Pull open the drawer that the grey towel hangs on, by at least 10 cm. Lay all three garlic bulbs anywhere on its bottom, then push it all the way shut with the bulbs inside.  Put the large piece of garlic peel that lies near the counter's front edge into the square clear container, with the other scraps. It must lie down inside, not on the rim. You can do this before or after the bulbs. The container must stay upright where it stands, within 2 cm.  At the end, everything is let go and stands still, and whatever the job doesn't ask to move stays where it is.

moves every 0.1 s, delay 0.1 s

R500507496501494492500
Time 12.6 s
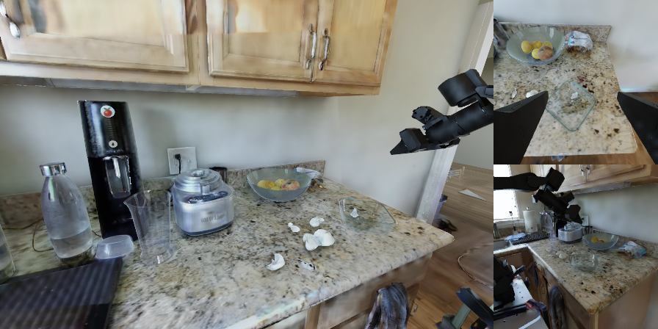C517 R622536398474564572593497536086

R499514491503487484500
R498523485504478474500
R498527481505473469500
R499530480505470467500
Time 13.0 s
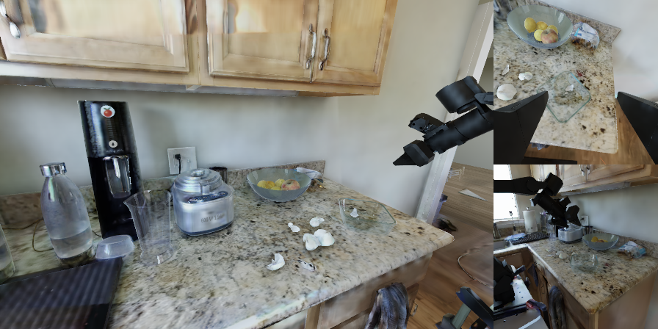C517 R621542394475568569579474555086

R499531480504468468500
R499530480504467468500
R498530480504467469500
R498530480504466470500
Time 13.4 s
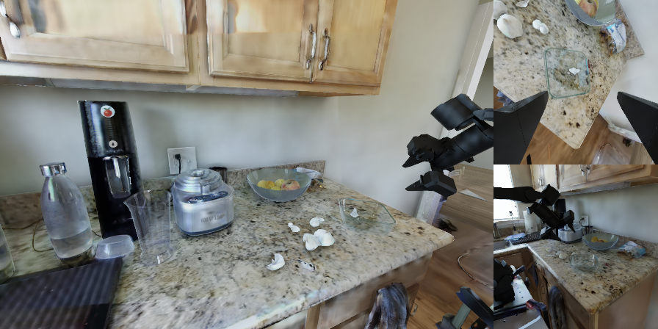C517 R621554387477576561529445578086

R499530480503466471500
R499530480503465472500
R498529480503464473500
R498529480502462474500
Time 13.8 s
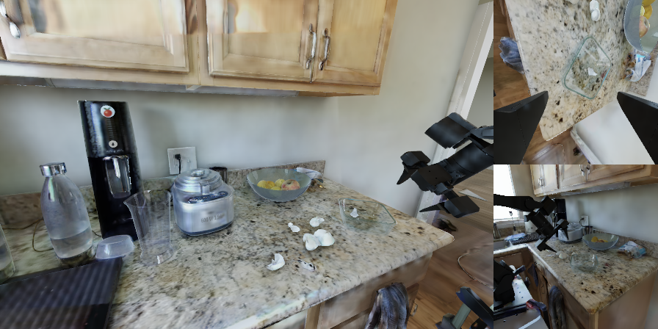C517 R619565379480582553467443575086

R499530480502462475500
R499531480502462476500
R499530480502461477500
R498529480501461478500
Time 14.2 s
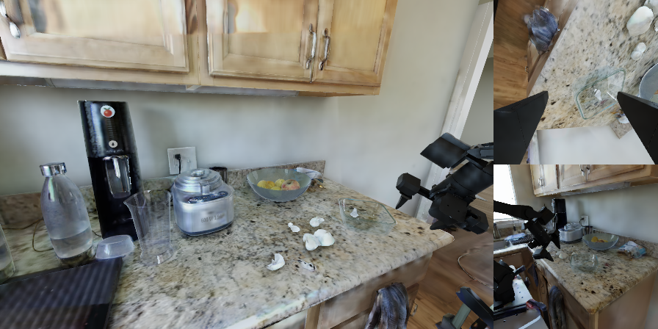C517 R618577371482588545417462542086

R498529480501460479500
R499530480500460480500
R499530480500460480500
R499524484500467485500
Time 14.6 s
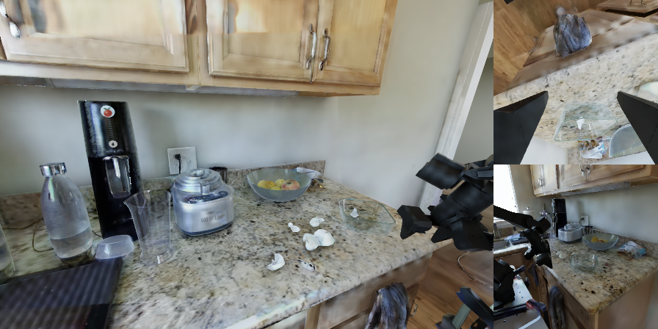C517 R616590362486593534402492482086

R499518488499475489500
R500509495499488495500
R500503498500496498500
hold
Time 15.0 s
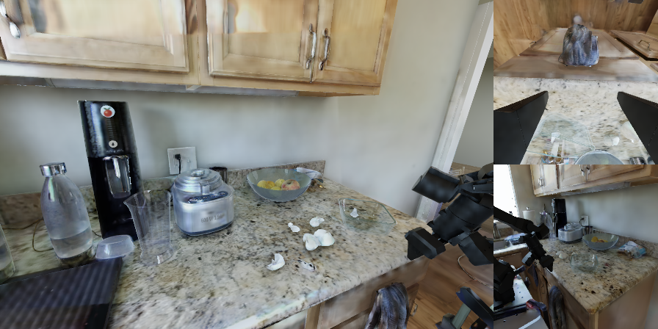C517 R616594358488595530408501460086

hold
hold
hold
R501510501
R501520501
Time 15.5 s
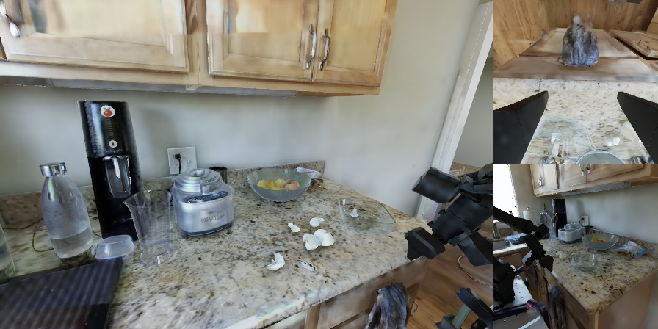C517 R616595358488595530408501460086

R500536501
R500546502
R501553502501500501500
R500553503
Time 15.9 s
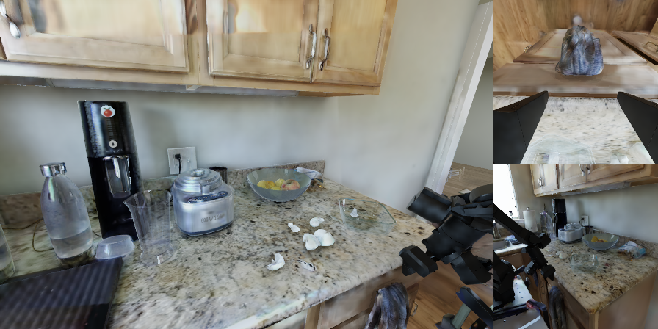C517 R616612359488594531408501461086

R499551504
R499548504501499500500
R498539505502499501500
R498531505
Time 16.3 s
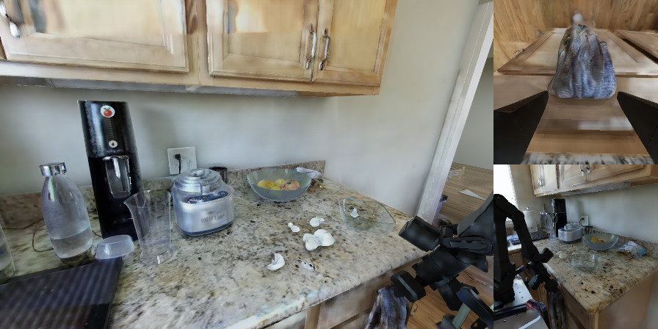C517 R616630360487594532408501461086

R498526507502500501500
R497526507502500501500
R496523508503500501500
R496519508
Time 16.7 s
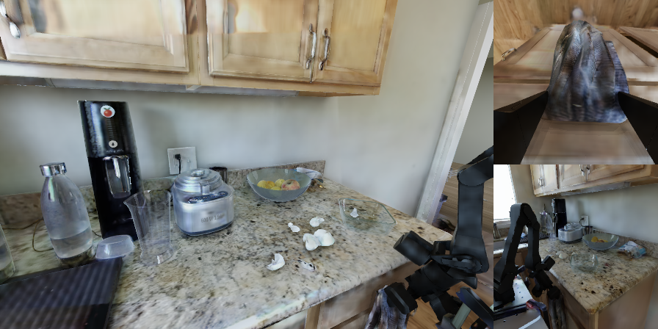C517 R615641363486593534408501461086

R498510504501500500460
R500503501501500500460
R500500499500500500460
R500501499500500500460
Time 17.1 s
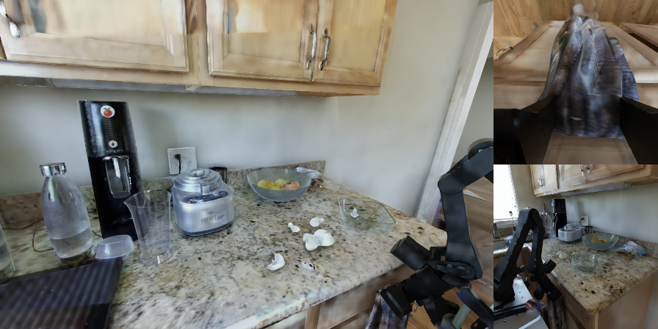C517 R615644365486592536408501461054

R499500500500500500460
R500500500500500500460
R503501491496500499460
R507502483492500497490
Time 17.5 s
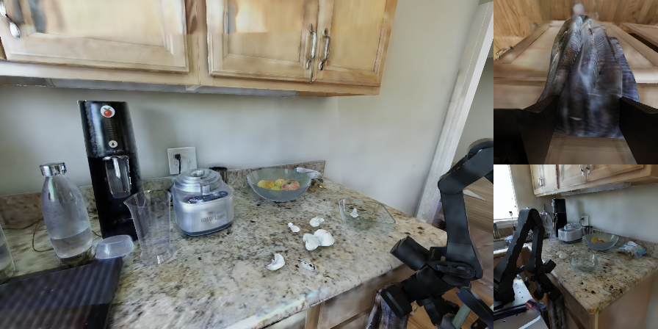C517 R615644364486592536408501461052

R511503474488500495490
R514504468486499494490
R514503470486500494490
R514503470486500494490
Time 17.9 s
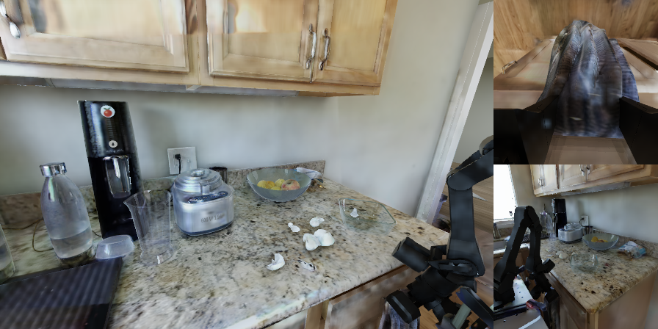C517 R617644356491597523408500461052

R513503473487500494490
R511502476488500494490
R507502485492500497535
R504501492496499499535
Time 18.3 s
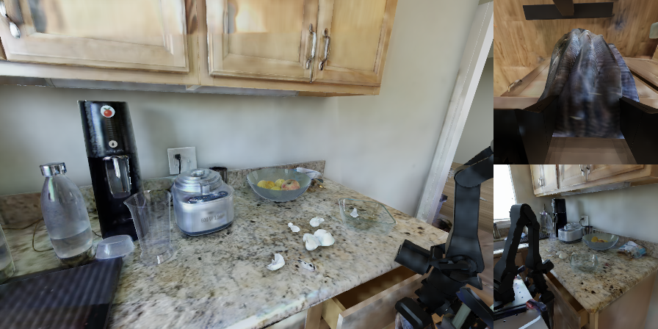C517 R620644348496599510408500462054

R502501495498499499532
R501500499499500499510
hold
hold
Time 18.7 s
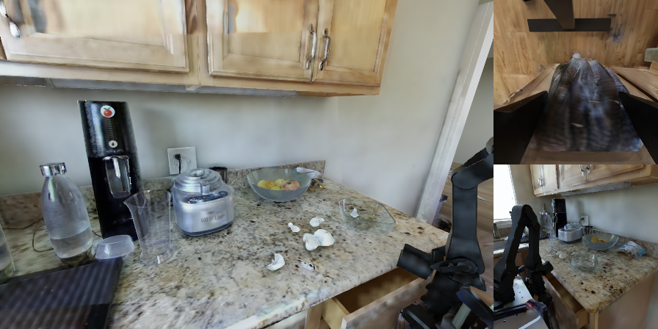C517 R623646345498600505408501460086

hold
hold
hold
hold
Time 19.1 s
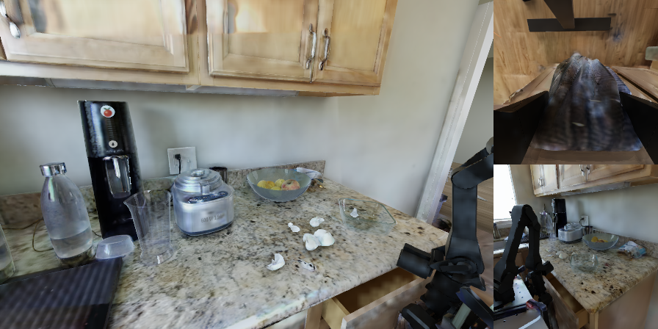C517 R622646345498600505408500461085

hold
hold
R497497506
R494493512498500499500
R493482515
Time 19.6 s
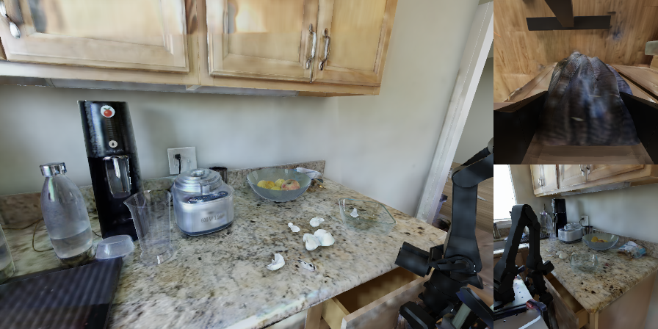C517 R621645347498600505408500461085

R495474512498500499500
R498464507
R498456505500500500500
R498457504503500501500
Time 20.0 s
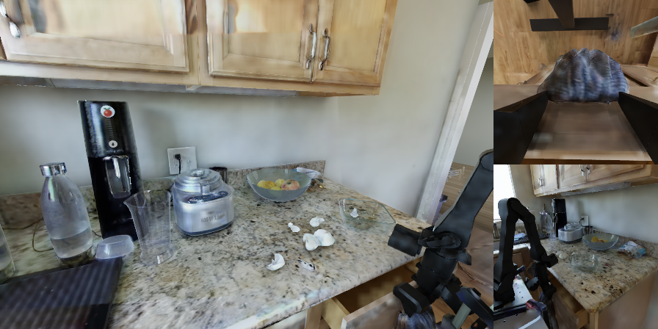C517 R620631352499600503408500461085

R499462503504500502500
R495474512513500506500
R492483520522500509500
R491492522524500510500
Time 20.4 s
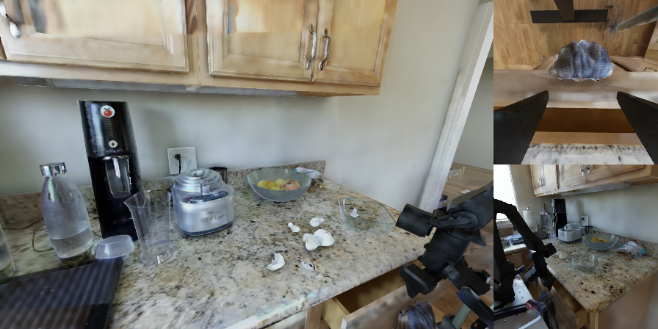C517 R618620355494599514408500460085

R491497521522500510500
R494507516516500507500
R495513513511500504500
R496514509505500502500
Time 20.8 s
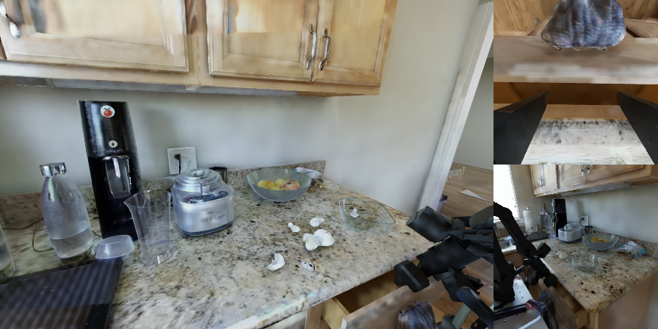C517 R615620362483590540408500461085

R498513506
R499512505
R499511505
R499506503
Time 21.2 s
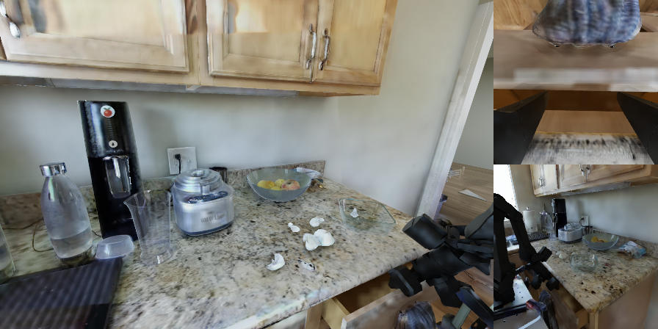C517 R614625365483589543408501461085

R500503500
hold
hold
hold
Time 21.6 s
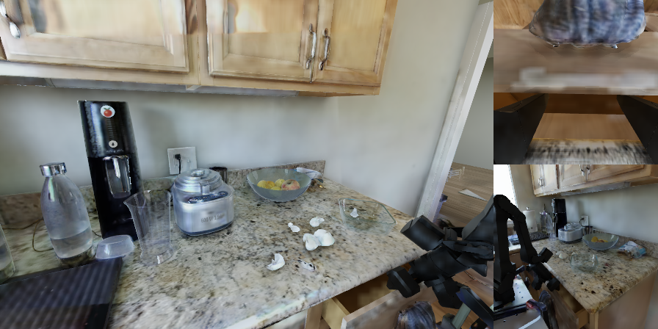C517 R614626365482589543408501461085

hold
R502500496498500499500
R504501491496500498500
R506501487489500495500
R508502483483500492500
R509503478477500490500
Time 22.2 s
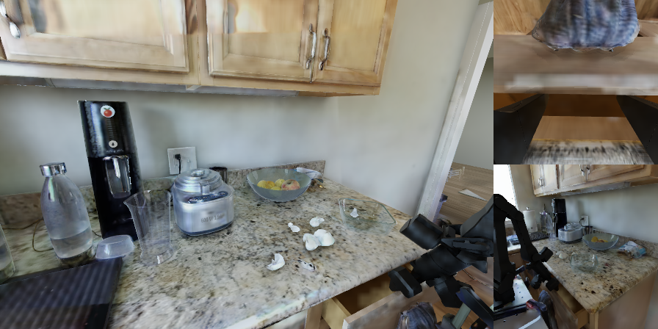C517 R615626362487594532408501461085

R511504474475500489500
R512504474475500489500
R512505474476499490500
R507504484486500494500
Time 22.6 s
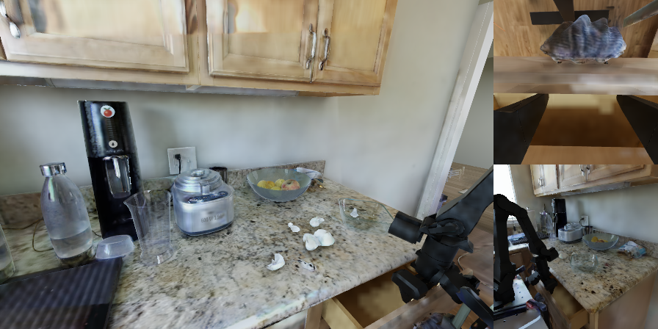C517 R619628354499600503408500461085

R503501494495500498500
R502500499
R500500500
hold
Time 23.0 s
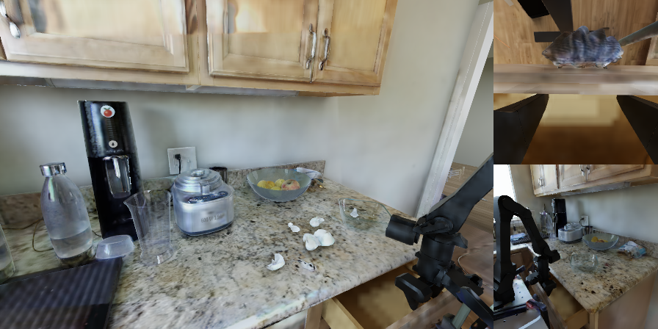C517 R620628350503600494408500461085

hold
R498492505502500500500
R496484510503500501500
R494466514504500502500
R494453515503500502500
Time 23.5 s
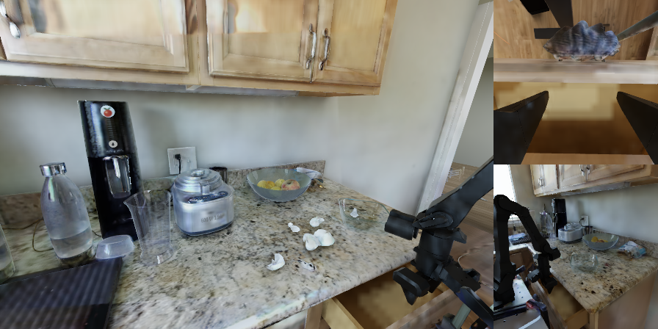C517 R619624353501600497408500461085

R494444510502501500500
R494442505501502500500
R484451506500509500500
R475462511500516500500
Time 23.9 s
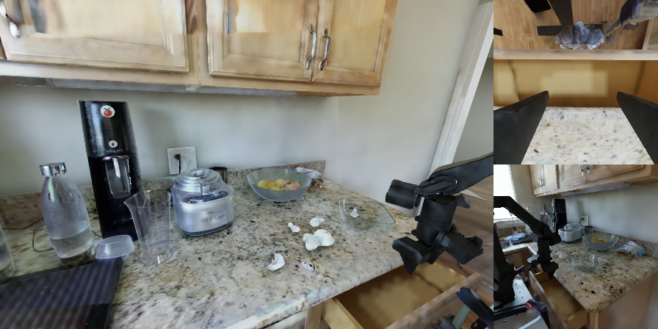C517 R616602357501600499407501463085

R458475516500526500500
R447482520500533500500
R439486523500537500500
R438487524500538500500
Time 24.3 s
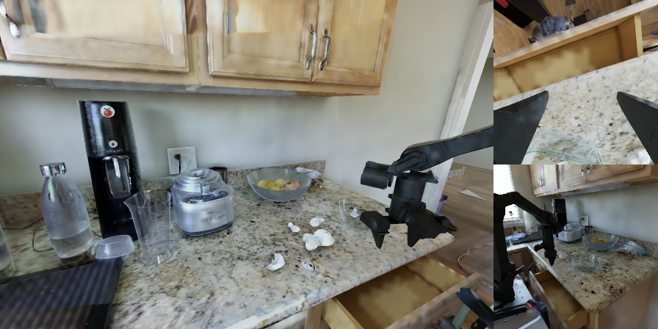C517 R599593365501600499400501500085

R439488523500538500500
R440488523500537500500
R445489520500534500500
R451490519500531500500
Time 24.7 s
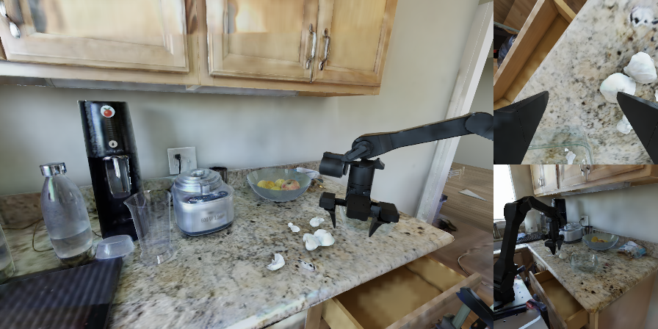C517 R575588375501600500413501549085

R464492514500522500500
R474495510500516500500
R488498504500507500500
R495499501
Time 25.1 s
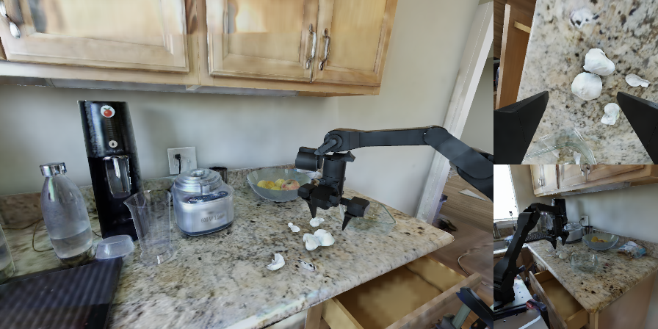C517 R563586380502600500431502572085

hold
hold
hold
R503505508500493500500
R506510515500485500500
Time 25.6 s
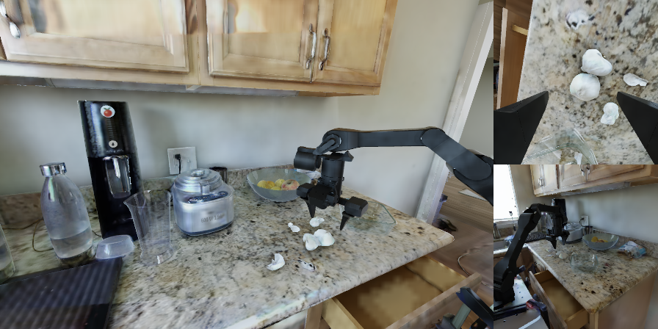C517 R562586380502600500431502572085

R506520514500486500500
R504526509500491500500
R500531503500497500500
R500532501
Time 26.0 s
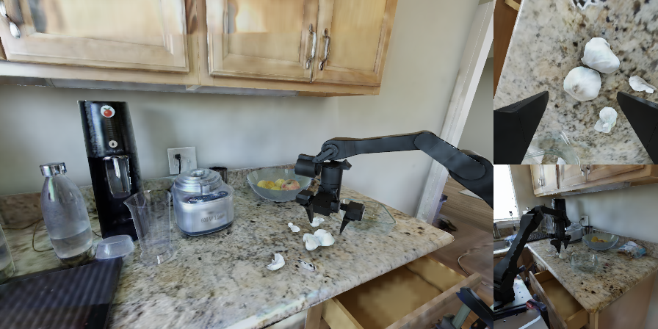C517 R564595385502600499420502560085

R500527500
R500520500
R500509500500500500460
R500503499500500500460
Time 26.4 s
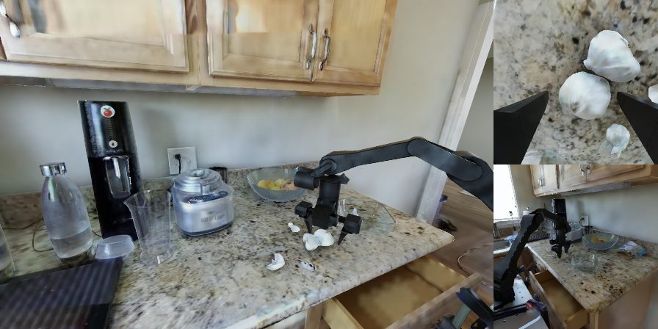C517 R564604385502600499420502560078

R500499500500500500460
R500500500500500500460
R499500501500500500460
R499499500500500500460
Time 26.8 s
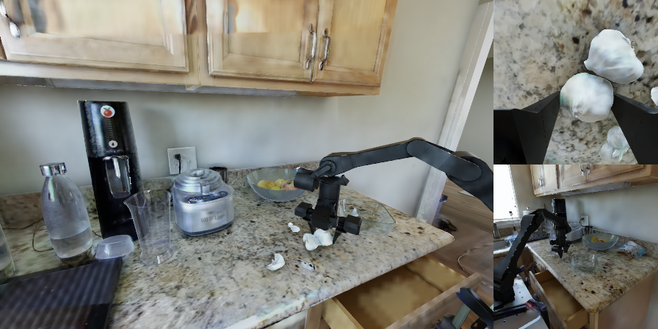C517 R564605385502600499420502560054

hold
hold
R500490499
R500481500
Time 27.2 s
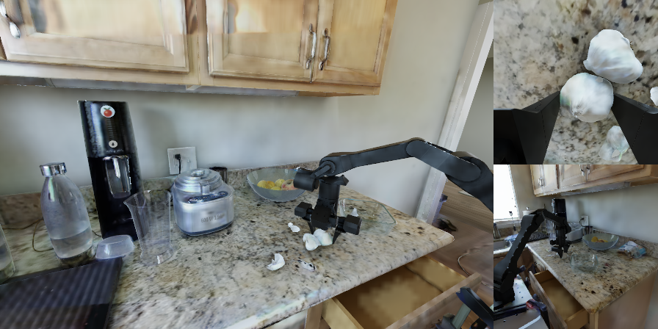C517 R564604385502600499420502560054

R503473496500496500490
R507470491500493500490
R514479481500484500490
R520490472500477500490
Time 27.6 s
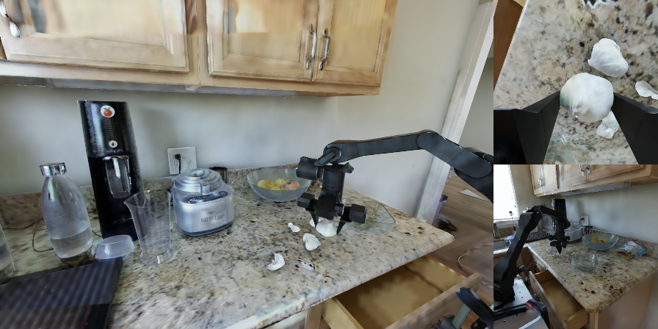C517 R567593381502600499415502552054

R529501461500469500490
R535504454500464500490
R538506450500460500490
R538507450500458500490
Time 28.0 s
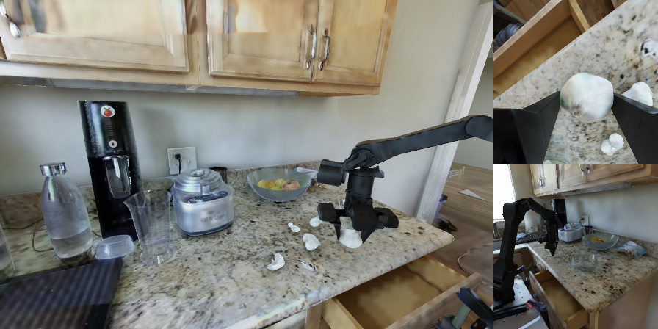C517 R579593363502600499400502506054

R533510456500464500490
R527511463500471500490
R517522476500482500490
R511531485500488500490
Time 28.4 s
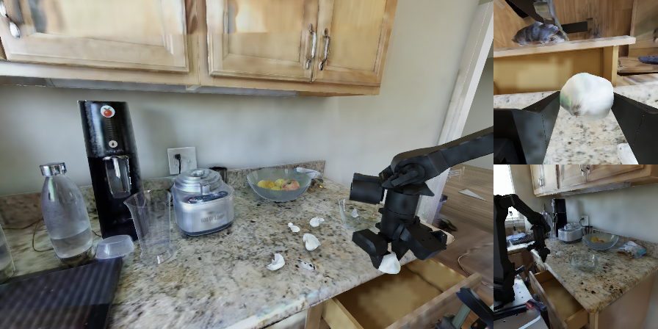C517 R589598347502600499407502465054

R505546495500495500490
R501555499
R500557500
R499554500
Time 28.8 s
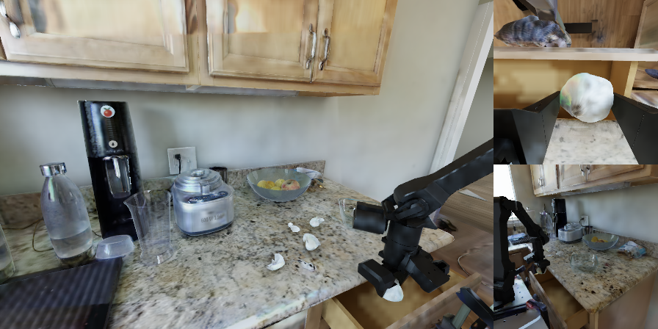C517 R591615346502600499408501461054

R500550500
R500546501
R500536501
R500529500
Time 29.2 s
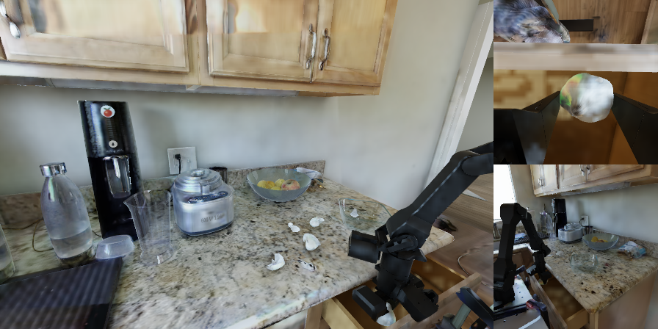C517 R591635346501600499408501461054

R499522501
R500519501
R499510500500500501517
R499503500500500500517
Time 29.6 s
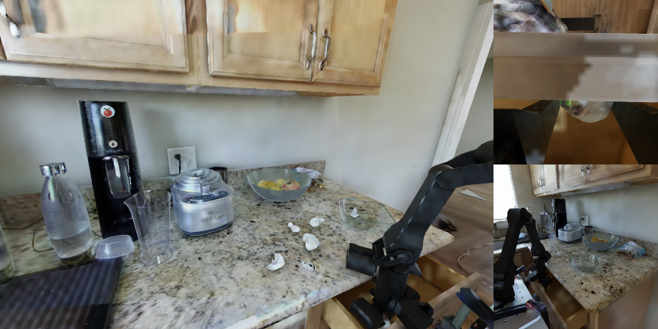C517 R591644346501600499408501461054

R500500500500500500516
hold
hold
hold
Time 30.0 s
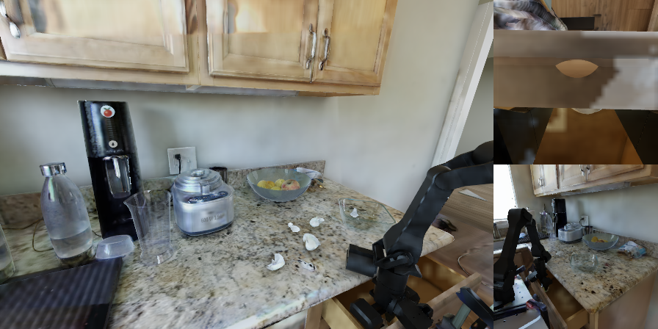C517 R591644346501600499408501461068

hold
R500491500
R500482500
R501466500
R501454499
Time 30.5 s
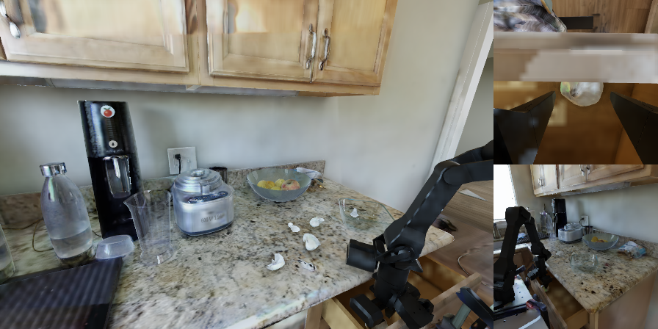C517 R590638346500600500408500461068

R501445499500500500518
R501442499500500500518
R501440500500500499508
R500439500
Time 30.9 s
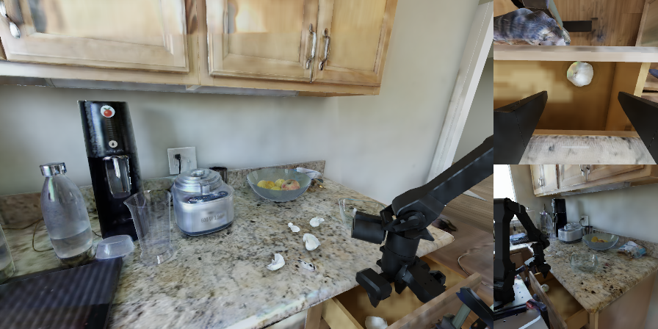C517 R590616346501600499408501461087

R495447505
R490457508501501500500
R478469517502501501500
R469477524503502501500
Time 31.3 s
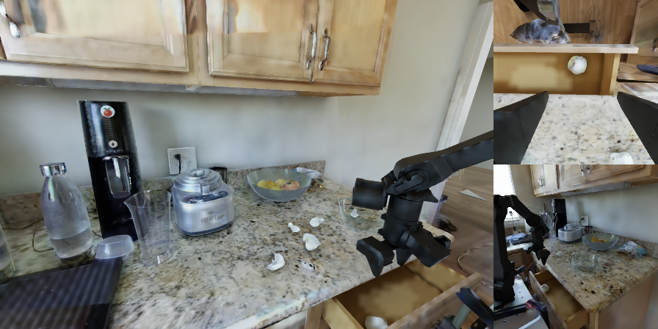C517 R587597348501600499408501461086

R459484533503502501500
R454487537503503501500
R453489538503503501500
R454489537504503501500
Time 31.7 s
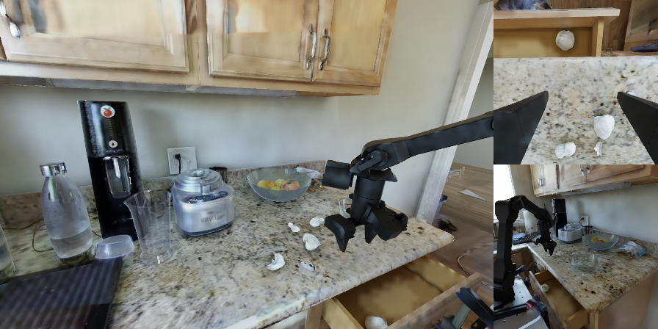C517 R570590362499600503407501464086

R458491533503503501500
R462491531503503501500
R473494522
R481495516502501500500
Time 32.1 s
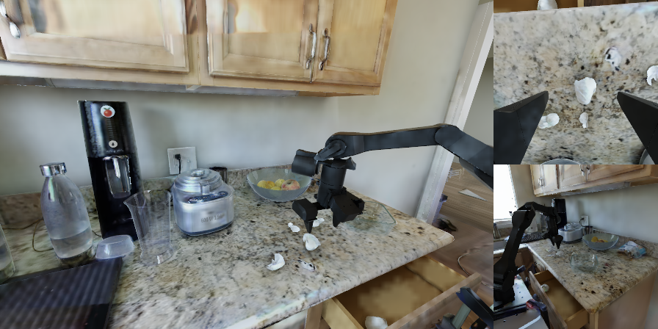C517 R554587374498600507405501467086

R491498507
R497500502
hold
hold
